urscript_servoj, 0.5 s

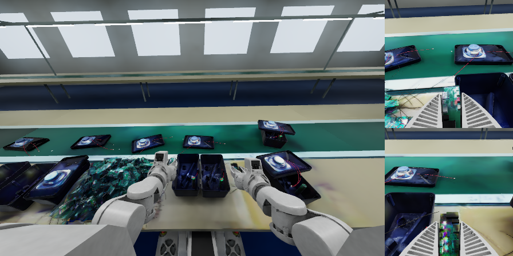R joints -113 -6 -8 -157 11 -59 -18, 272 -186 132, 81 0 -58, 0 -100 0, 32. L joints 105 2 13 -153 -2 62 12, 309 154 140, 83 -4 -56, -5 -100 0, 30. Base. Camera -116 28 654, 83 2 -56, 1 -100 -2
servoj([-1.9690, -0.1131, -0.1424, -2.7435, 0.1856, -1.0225, -0.3161]) # right
rq_move(186) # right
servoj([1.8352, 0.0426, 0.2225, -2.6766, -0.0320, 1.0809, 0.2123]) # left
rq_move(191) # left
set_base([0.000, 0.000, 0.0000])

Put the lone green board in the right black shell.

servoj([-1.8044, -0.1412, -0.2180, -2.7011, 0.1926, -1.1529, -0.2890]) # right
rq_move(199) # right
servoj([1.7278, -0.0155, 0.3429, -2.6048, 0.0010, 1.1505, 0.2889]) # left
rq_move(202) # left
set_base([0.000, 0.000, 0.0006])
